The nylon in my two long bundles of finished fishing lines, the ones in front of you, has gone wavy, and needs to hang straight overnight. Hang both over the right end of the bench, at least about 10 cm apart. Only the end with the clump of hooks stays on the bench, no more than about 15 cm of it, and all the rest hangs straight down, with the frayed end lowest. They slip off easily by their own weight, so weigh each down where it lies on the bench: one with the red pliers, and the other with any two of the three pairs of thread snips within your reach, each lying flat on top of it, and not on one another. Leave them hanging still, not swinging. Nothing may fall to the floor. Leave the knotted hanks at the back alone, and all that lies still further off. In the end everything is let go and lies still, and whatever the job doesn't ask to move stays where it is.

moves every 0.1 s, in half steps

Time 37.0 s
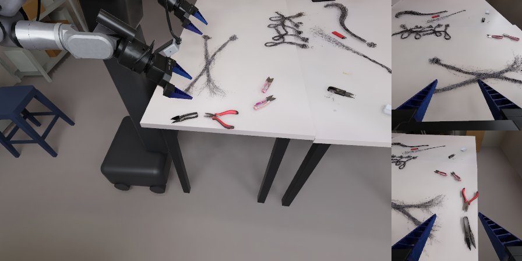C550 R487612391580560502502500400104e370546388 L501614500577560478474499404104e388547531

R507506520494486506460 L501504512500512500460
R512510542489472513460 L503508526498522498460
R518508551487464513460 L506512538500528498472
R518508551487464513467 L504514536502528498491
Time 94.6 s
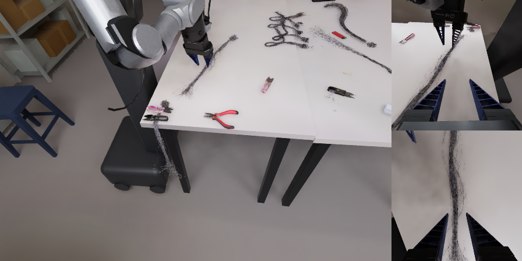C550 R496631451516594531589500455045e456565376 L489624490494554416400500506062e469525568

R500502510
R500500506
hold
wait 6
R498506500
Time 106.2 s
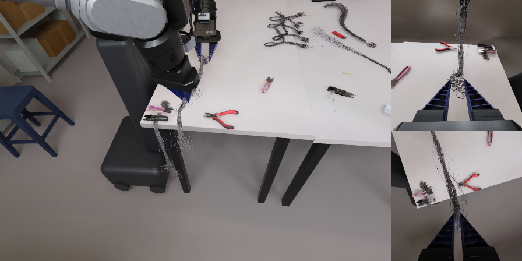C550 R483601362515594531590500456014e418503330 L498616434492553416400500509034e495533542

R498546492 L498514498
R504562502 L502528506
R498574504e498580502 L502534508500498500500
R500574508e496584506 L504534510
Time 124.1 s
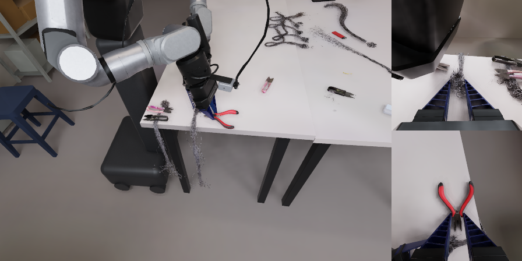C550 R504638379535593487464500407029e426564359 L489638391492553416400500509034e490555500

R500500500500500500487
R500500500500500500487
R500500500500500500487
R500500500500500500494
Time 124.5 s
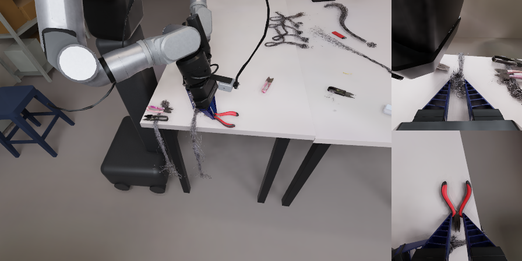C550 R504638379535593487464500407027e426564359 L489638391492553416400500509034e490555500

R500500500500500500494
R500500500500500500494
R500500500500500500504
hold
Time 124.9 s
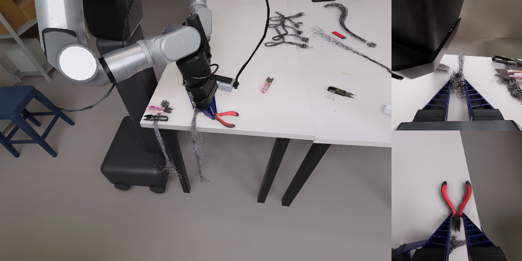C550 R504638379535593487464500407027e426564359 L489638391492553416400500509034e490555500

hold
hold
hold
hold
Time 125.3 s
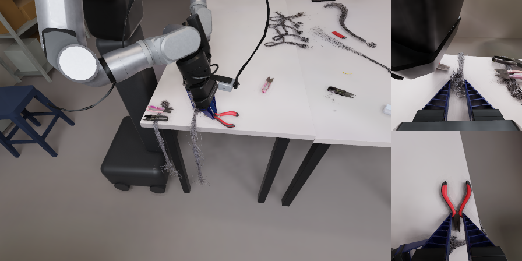C550 R504638379535593487464500407027e426564359 L489638391492553416400500509034e490555500

hold
hold
hold
hold
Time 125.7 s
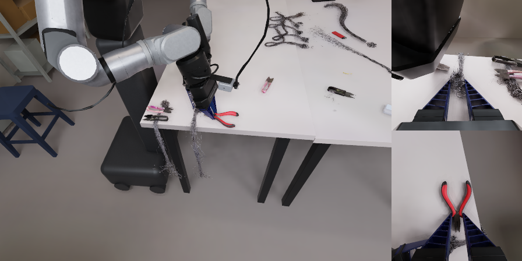C550 R504638379535593487464500407027e426564359 L489638391492553416400500509034e490555500

hold
hold
hold
hold
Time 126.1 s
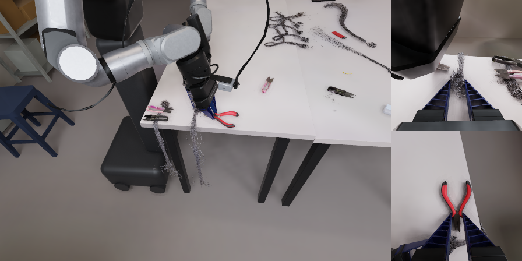C550 R504638379535593487464500407028e426564359 L489638391492553416400500509034e490555500

hold
hold
hold
hold
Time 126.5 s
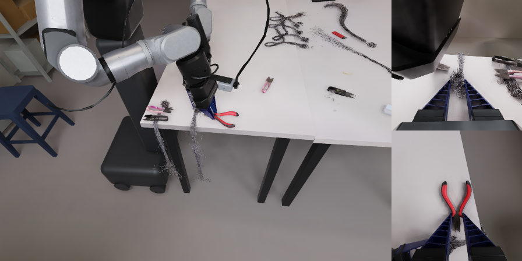C550 R504638379535593487464500407028e426564359 L489638391492553416400500509034e490555500

hold
hold
hold
hold
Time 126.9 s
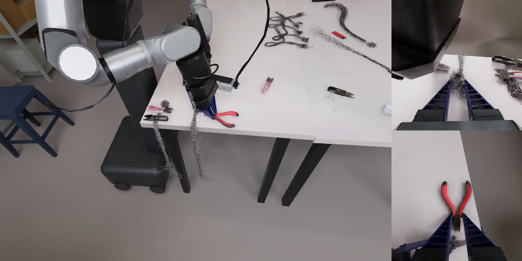C550 R504638379535593487464500407028e426564359 L489638391492553416400500509034e490555500

hold
hold
hold
hold
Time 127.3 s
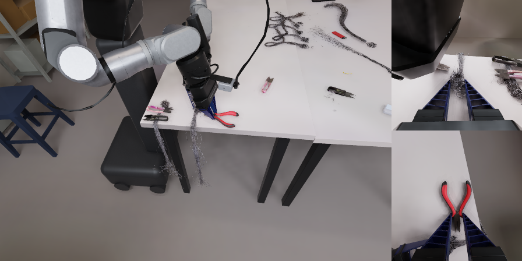C550 R504638379535593487464500407028e426564359 L489638391492553416400500509034e490555500

hold
hold
hold
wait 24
R480474499500500500490
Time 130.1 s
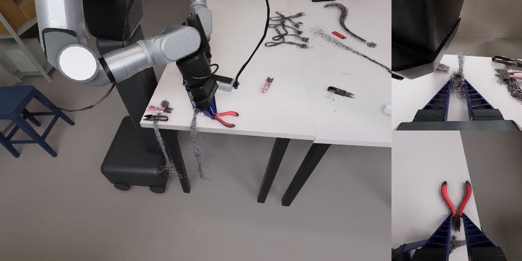C550 R504637380535593487464501407027e425563358 L489638391492553416400500509034e490555500

R462448496
R444456492
R434478497
R440492499
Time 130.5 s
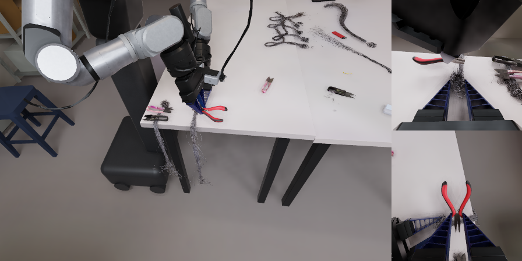C550 R493630380535593487464501407027e417561356 L489638391492553416400500509034e490555500

R450498500
R458504502498498498490
R460508502
R470506501
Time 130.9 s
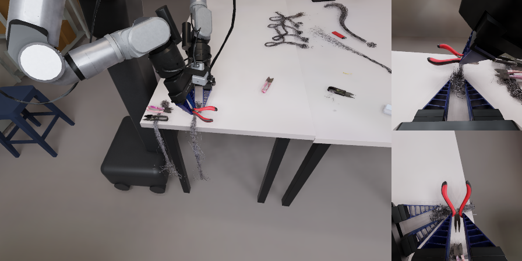C550 R485631381536593487464501407027e409559356 L489638391492553416400500509034e490555500

R480508499
R484512499
R486514497
R488510497
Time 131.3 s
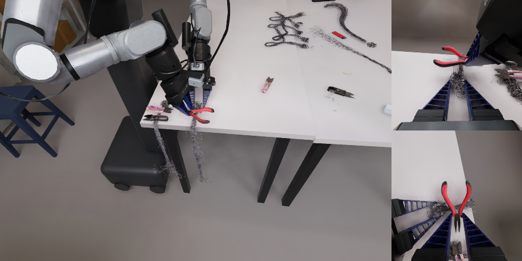C550 R483633381536592487464501407027e406558356 L489638391492553416400500509034e490555500

R492510496
R496510498
R496512498
R498512498
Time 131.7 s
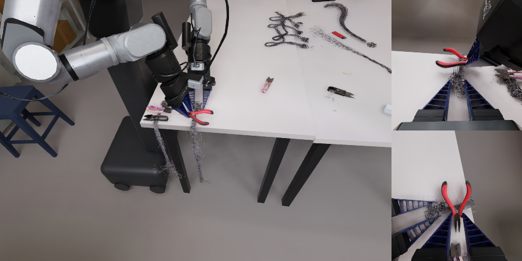C550 R482635381536592487465500407027e406558356 L489638391492553416400500509034e490555500

R498512500
R498506500
hold
hold
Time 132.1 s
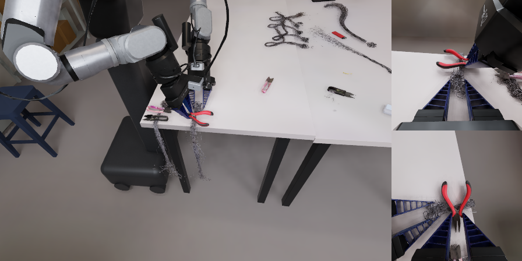C550 R482636381536592487464500407027e406558357 L489637391492553416400500509034e490555500

hold
hold
hold
hold
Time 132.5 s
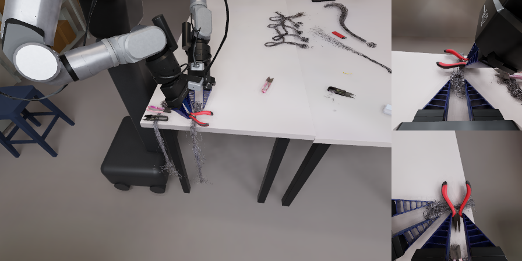C550 R482636381536592487464500407027e406558357 L489637391492553416400500509034e490555500

hold
hold
hold
hold
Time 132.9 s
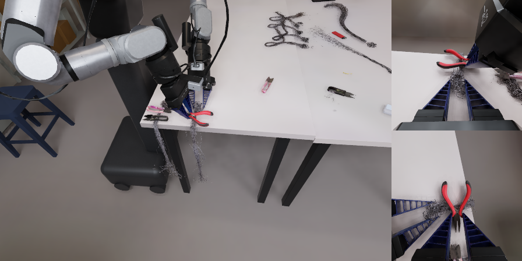C550 R482636381536592487464500407027e406558357 L489637391492553416400500509034e490555500

hold
hold
hold
hold
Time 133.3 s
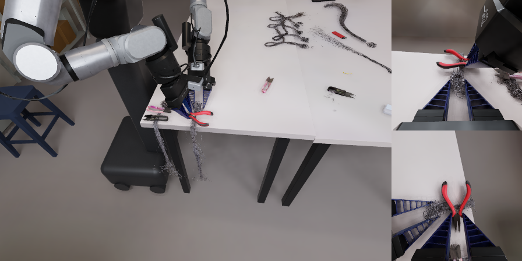C550 R482636381536592487464500407027e406558357 L489637391492553416400500509034e490555500

hold
hold
hold
hold
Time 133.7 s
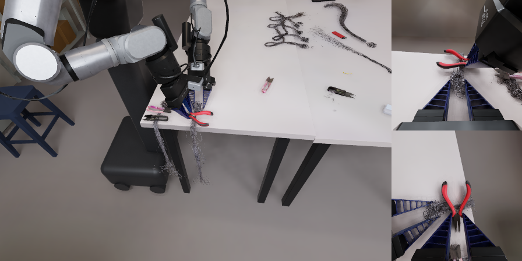C550 R482636381536592487464500407027e406558357 L489637391492553416400500509034e490555500

hold
hold
hold
hold
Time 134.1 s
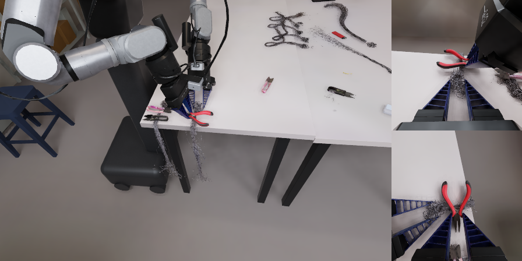C550 R482636381536592487464500407027e406558357 L489637391492553416400500509034e490555500

hold
hold
hold
hold
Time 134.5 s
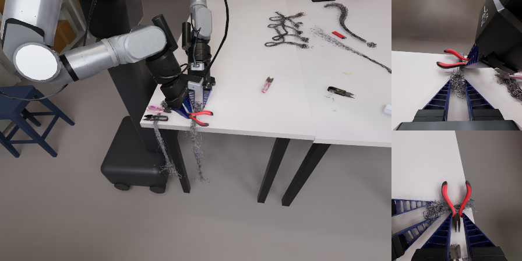C550 R482636381536592487464500407027e406558357 L489637391492553416400500509034e490555500

hold
hold
hold
hold
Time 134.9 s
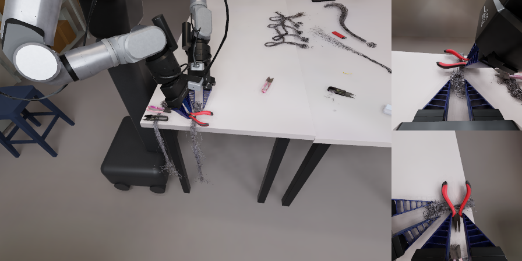C550 R482636381536592487464500407027e406558357 L489637391492553416400500509034e490555500

hold
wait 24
R500500500500500500514
R500500500500500500511
R500500500500500500508
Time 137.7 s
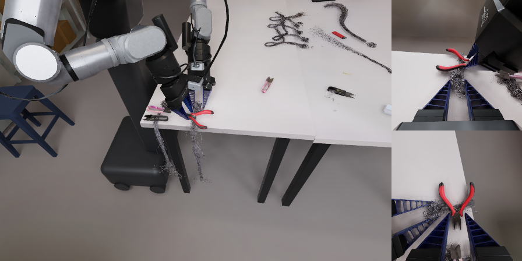C550 R482636381536592487464500407038e406558357 L489638391492553416400500509034e490555500

hold
hold
hold
R500488500
R500474500
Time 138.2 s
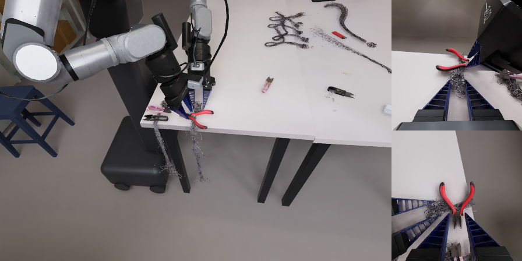C550 R482635381535593487464501407038e406558356 L489638391492553416400500509034e490555500

R500464494500500500510 L500500500500500500516
R499460486498500500510 L500500500500500500516
R501462470498500500506 L503488512500500500512
R500464458 L505476526
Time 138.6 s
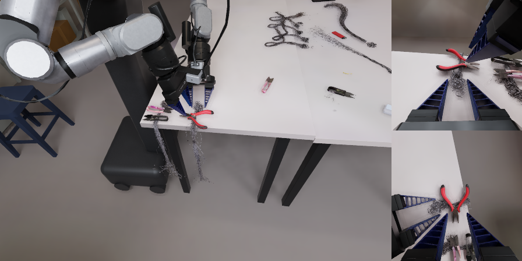C550 R482627378535593487465501406047e406555353 L490636392493553416400500509049e491554502

R500472454498500498540 L510464542
R498478464498500498540 L506462544
R497484472500500500539 L506466540
R501488476500500500519 L501472532
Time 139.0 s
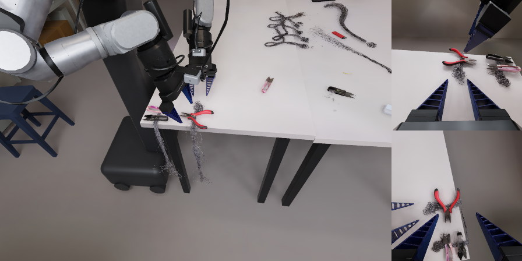C550 R481623372535593487465501406095e404550349 L492629400493553416400500509050e496549511

R501492480498502500508 L501480524
R499490480 L501484520
R499490478 L503486518
R501490478 L505488516
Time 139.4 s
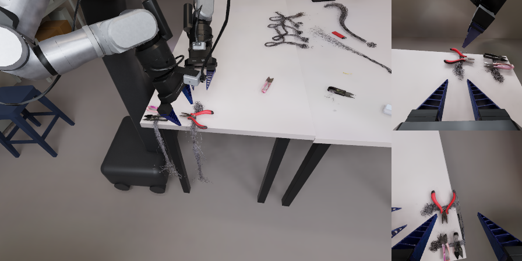C550 R481622369535593487464500407100e403548347 L492626404492553416400500509050e498546515

R499492482 L503490512
R499492486 L502494510
R499492488 L502494510
R501494488 L502494510
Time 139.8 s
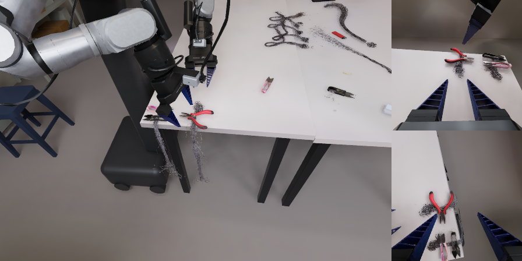C550 R481620367535593487464500407100e402546346 L493625406492553416400500509050e498545517

R501494486 L502492510
R499494488 L500494510
R500496490 L500498506
R500498494
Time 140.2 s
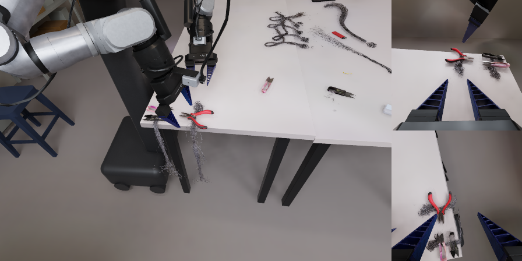C550 R481620365535593487464500407100e402545346 L493624407492553416400499509050e498544519

R502498496
hold
hold
hold
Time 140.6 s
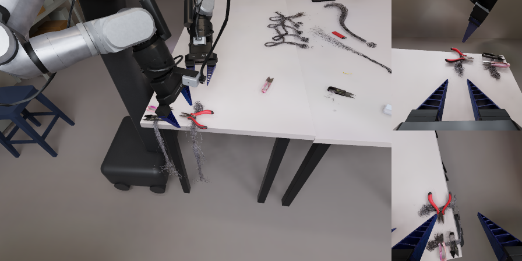C550 R481620365535593487464500407100e402545345 L493624407492553416400500509050e498544519

hold
hold
hold
hold
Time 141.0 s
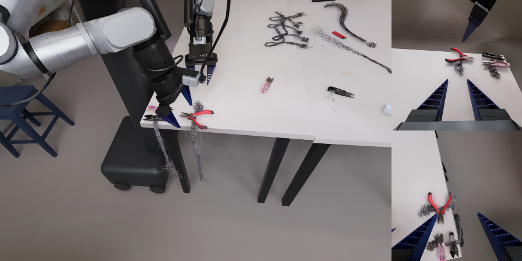C550 R481620365535593486464500407100e402544345 L493624408492553416400500509050e498544519

hold
hold
hold
hold
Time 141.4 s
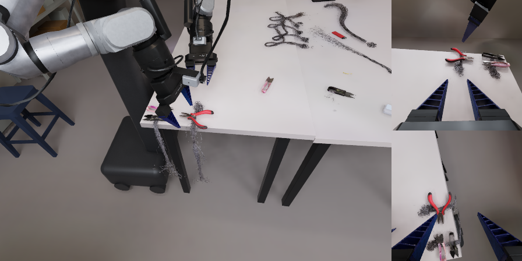C550 R481620365535593486464500407100e402544345 L493624408492553416400500509050e498544519

done
